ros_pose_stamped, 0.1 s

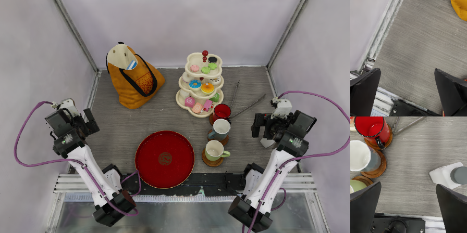R 180 -345 233, 77 5 -63, 4 -100 -3, 86. L 178 418 248, 69 33 -65, 43 -90 -1, 86. Camera -185 -6 963, 50 4 -86, 1 -100 -4
right_pose: {position: {x: 0.1795, y: -0.3447, z: 0.2331}, orientation: {x: -0.904, y: -0.012, z: -0.427, w: 0.022}}
right_gripper: {position: 0.0856}
left_pose: {position: {x: 0.1783, y: 0.4179, z: 0.2477}, orientation: {x: -0.886, y: -0.197, z: -0.410, w: 0.094}}
left_gripper: {position: 0.0859}

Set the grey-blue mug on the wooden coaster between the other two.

right_pose: {position: {x: 0.1878, y: -0.3422, z: 0.2545}, orientation: {x: -0.886, y: -0.039, z: -0.461, w: 0.015}}
right_gripper: {position: 0.0864}
left_pose: {position: {x: 0.1782, y: 0.4177, z: 0.2477}, orientation: {x: -0.885, y: -0.197, z: -0.410, w: 0.094}}
